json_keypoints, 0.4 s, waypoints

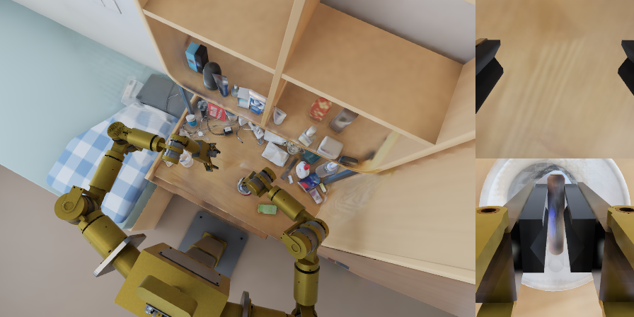R 409 -38 84, -12 18 -98, 25 96 14, 9. L 459 147 132, 12 -31 -94, -94 -35 0, 69. Camera 255 -60 1500, 19 9 -98, 45 -89 1
{"right": {"points": [422.9, -58.9, 200.8, 405.3, -51.7, 81.4, 412.7, -23.6, 85.6]}, "left": {"points": [443.9, 184.6, 244.7, 417.3, 131.1, 131.6, 500.2, 162.4, 132.0]}}

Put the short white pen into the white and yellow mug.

{"right": {"points": [422.0, -59.0, 184.6, 402.2, -58.5, 64.2, 413.5, -16.2, 70.7]}, "left": {"points": [444.1, 184.9, 244.6, 416.9, 131.0, 131.5, 501.1, 162.9, 131.9]}}
